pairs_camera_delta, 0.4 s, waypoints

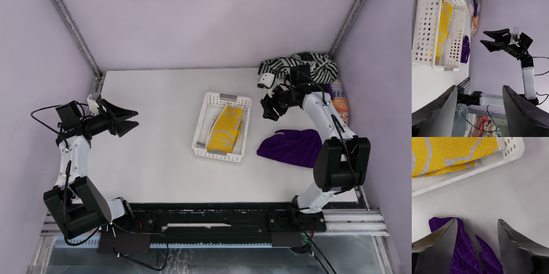R 238 -107 949, -53 1 85, 51 -79 33, 43. L -247 -66 849, 75 -45 48, 19 -56 -81, 50. Camera 953, -3 -50 -87

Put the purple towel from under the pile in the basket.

R: position x=+152 y=-80 z=+50 rotation rx=+5.5 ry=+17.9 rz=+14.1 grip=+1 | L: grip=-1
